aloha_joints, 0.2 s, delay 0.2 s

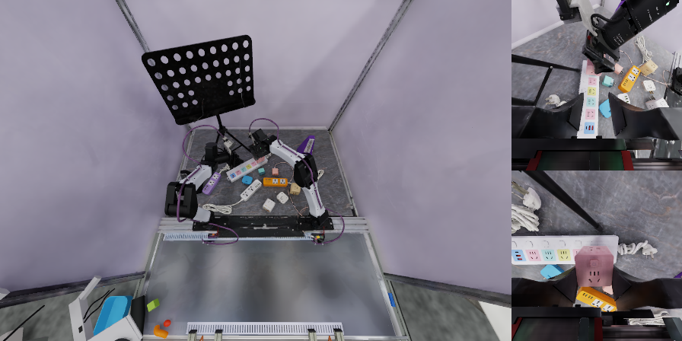R joints 37 131 116 -47 3 5, 425 16 94, 41 26 -88, 53 -85 0, 59. L joints -8 84 48 7 47 10, 359 136 170, 49 -81 -33, -80 -57 21, 49. Camera -151 35 941, 48 0 -88, 0 -100 -1
[-0.132, 1.466, 0.835, 0.115, 0.823, 0.182, 0.55, 0.647, 2.282, 2.032, -0.813, 0.058, 0.082, 0.67]

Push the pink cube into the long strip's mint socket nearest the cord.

[-0.132, 1.466, 0.835, 0.115, 0.823, 0.182, 0.55, 0.650, 2.272, 1.992, -0.783, 0.060, 0.081, 0.52]
